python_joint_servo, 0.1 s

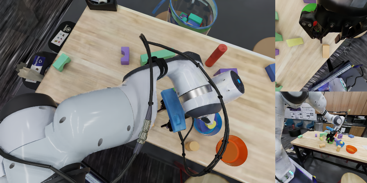R joints -19 22 -13 -102 10 92 6, 439 -231 85, -40 35 -85, -67 -74 1, 58. Camera 274 -230 876, 25 17 -95, 55 -83 0
arm.servo_j([-0.329, 0.381, -0.235, -1.772, 0.176, 1.600, 0.096])
arm.gripper.move(0.058)

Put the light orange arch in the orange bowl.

arm.servo_j([-0.330, 0.364, -0.232, -1.791, 0.175, 1.607, 0.087])
